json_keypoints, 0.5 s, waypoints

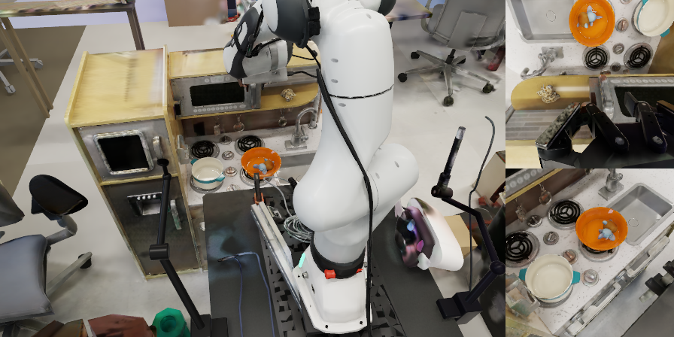R 629 121 444, 32 2 -95, -6 100 0, 49. Camera -404 236 1169, 67 -7 -74, -10 -99 0
{"arm": {"points": [590.0, 119.2, 557.4, 630.6, 87.2, 443.8, 626.5, 155.8, 443.7]}}

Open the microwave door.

{"arm": {"points": [615.1, 119.5, 554.6, 652.3, 87.8, 439.7, 648.6, 156.5, 440.1]}}
